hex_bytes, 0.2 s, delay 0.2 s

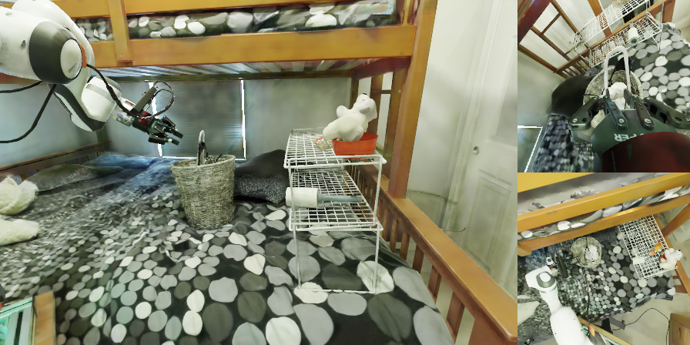R -318 168 987, 85 51 13, -17 50 -85, 38. Camera 528, 0 30 95, 100 1 0

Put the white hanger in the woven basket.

8998F8731800800800928
